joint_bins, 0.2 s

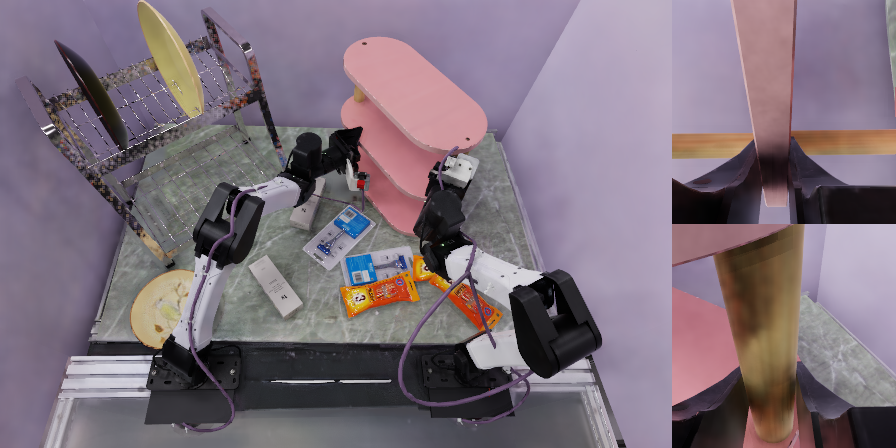R joints 24 78 35 51 51 -6, 389 -276 249, 89 -45 9, -46 -89 0, 29. L joints -30 137 96 38 29 91, 563 -72 185, 52 -85 -3, -2 2 -100, 16. Camera -172 13 941, 52 -2 -85, -1 -100 2

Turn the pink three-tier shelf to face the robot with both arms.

112 124 126 123 97 133 43 122 123 119 134 109 127 3
